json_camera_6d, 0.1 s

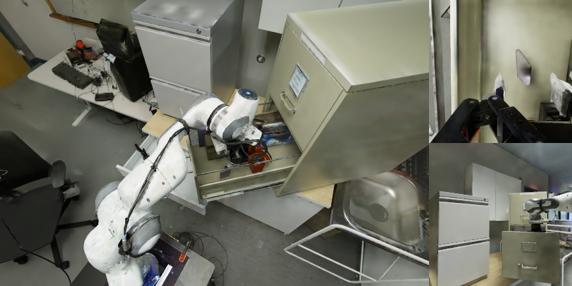R 61 75 926, -11 65 75, -27 -75 61, 52. Camera 1116, 0 -57 -82
{"arm": {"position": [0.061, 0.075, 0.926], "rotation": [-0.958, 0.132, -0.256, -0.266, -0.748, 0.609], "gripper": 0.052}}

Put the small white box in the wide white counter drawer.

{"arm": {"position": [0.066, 0.074, 0.942], "rotation": [-0.954, 0.149, -0.262, -0.280, -0.757, 0.590], "gripper": 0.053}}
